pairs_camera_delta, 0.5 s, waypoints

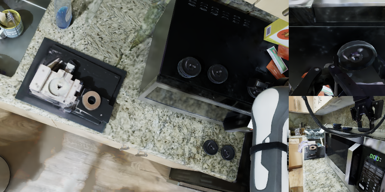R 357 -28 826, -14 -12 98, -94 -29 -17, 60. Camera 1006, 24 -21 -95

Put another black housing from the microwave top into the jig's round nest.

position x=-55 y=-1 z=-67 rotation rx=+0.5 ry=-1.0 rz=-3.5 grip=-40
